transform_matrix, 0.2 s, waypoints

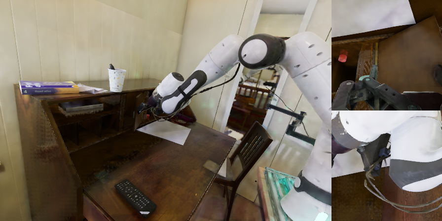R 785 -244 123, 59 -24 -78, 37 93 0, 88. Camera 341 588 474, 33 -89 -32, -91 -39 16
matrix: -0.721 0.370 0.586 0.785 0.286 0.929 -0.235 -0.244 -0.631 -0.002 -0.775 0.123; gripper: 0.088

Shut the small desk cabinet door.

matrix: -0.713 0.375 0.592 0.813 0.288 0.927 -0.241 -0.246 -0.640 -0.001 -0.769 0.112; gripper: 0.087
